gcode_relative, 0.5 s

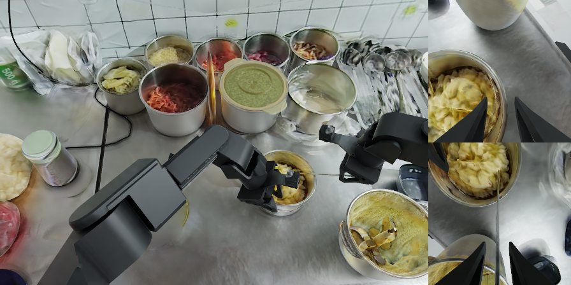R 430 -291 153, 10 12 -99, 83 -56 1, 31. L 402 -137 83, -29 -55 -78, -88 47 0, 37. Camera 106 28 790, 56 -4 -83, -7 -100 0

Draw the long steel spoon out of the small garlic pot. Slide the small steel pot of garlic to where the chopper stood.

T1 G91 G1 X0.1 Y-0.2 Z-0.4 A0.0 B0.2 C0.1 S30.9
T2 G91 G1 X0.4 Y0.6 Z-1.5 A-0.4 B0.5 C-0.2 S37.6
